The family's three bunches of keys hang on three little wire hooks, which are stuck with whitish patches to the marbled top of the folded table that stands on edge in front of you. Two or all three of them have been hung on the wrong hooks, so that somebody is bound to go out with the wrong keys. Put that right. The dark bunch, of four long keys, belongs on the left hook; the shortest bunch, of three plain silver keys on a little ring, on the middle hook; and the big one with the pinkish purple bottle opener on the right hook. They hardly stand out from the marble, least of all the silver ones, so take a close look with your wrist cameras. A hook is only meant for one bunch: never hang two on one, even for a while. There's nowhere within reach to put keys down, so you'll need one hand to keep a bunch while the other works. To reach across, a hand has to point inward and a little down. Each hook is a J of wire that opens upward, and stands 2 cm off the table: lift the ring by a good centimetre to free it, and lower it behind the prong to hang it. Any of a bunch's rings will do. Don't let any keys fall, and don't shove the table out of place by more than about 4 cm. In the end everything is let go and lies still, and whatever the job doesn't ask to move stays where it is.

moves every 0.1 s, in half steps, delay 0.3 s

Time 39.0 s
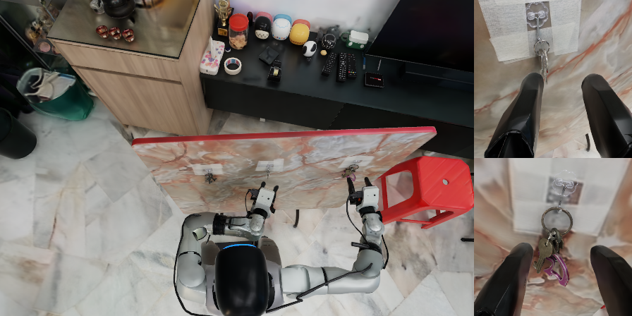C570 R607742317500533594598483506043e586704240 L530743313532540586594500465029e467729275

hold
hold
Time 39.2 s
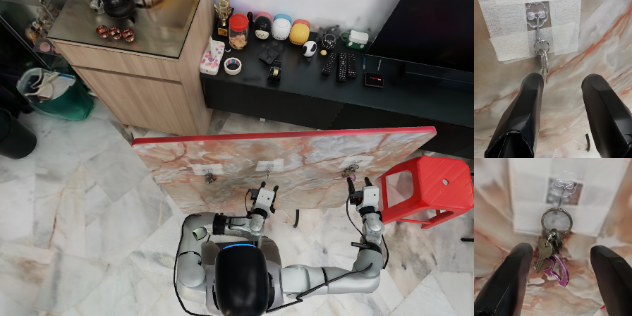C570 R607742317499533595598483506043e586704240 L530743313532540586594500465029e467729275

hold
hold
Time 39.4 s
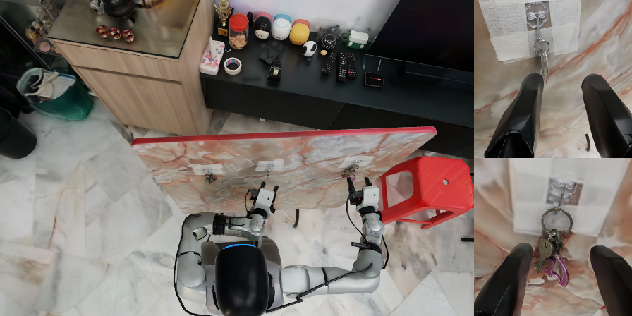C570 R607742317499533595598483506043e586704240 L530743313532540586594500465029e467729275

hold
hold
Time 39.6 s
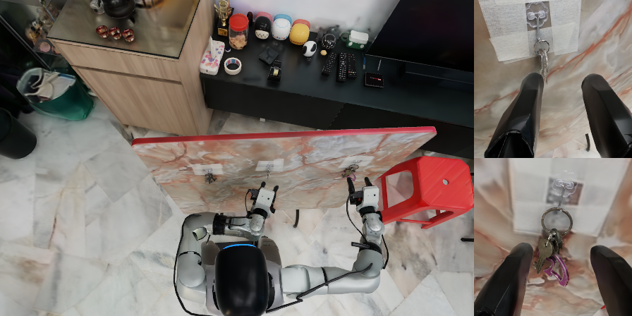C570 R607742317499533595598483506043e586704240 L530743313532540586594500465029e467729275

hold
hold
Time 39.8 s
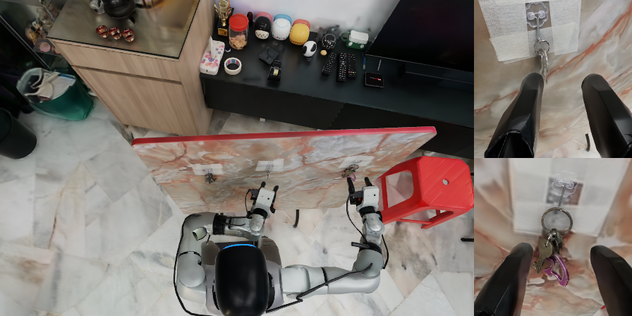C570 R607742317499533595598483506043e586704240 L530743313532540586594500465029e467729275

hold
hold
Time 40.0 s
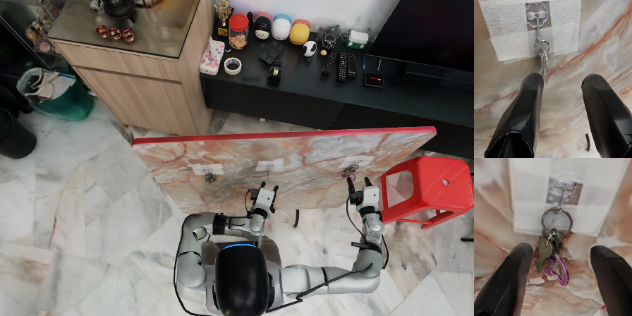C570 R607742317499533595598483506043e586704240 L530743313532540586594500465029e467729275

hold
hold
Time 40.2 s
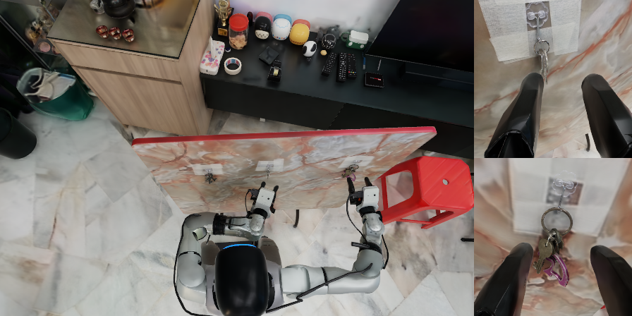C570 R607742317499533595598483506043e586704240 L530743313532540586594500465029e467729275

done
